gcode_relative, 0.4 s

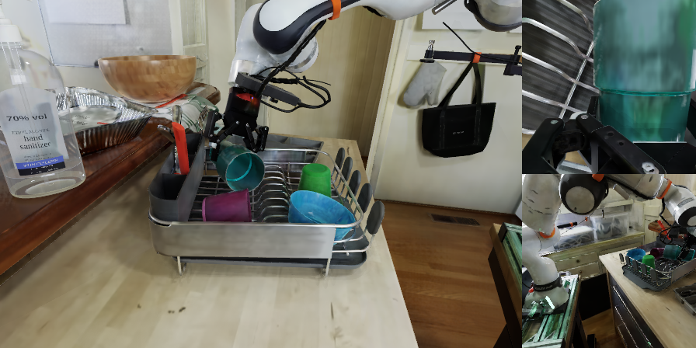R 706 58 115, -1 46 -89, 62 70 36, 74. Camera 397 608 401, 35 -82 -44, -91 -41 3

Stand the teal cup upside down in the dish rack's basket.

G91 G1 X-2.8 Y3.6 Z43.6 A1.8 B-10.7 C9.0 S48.0
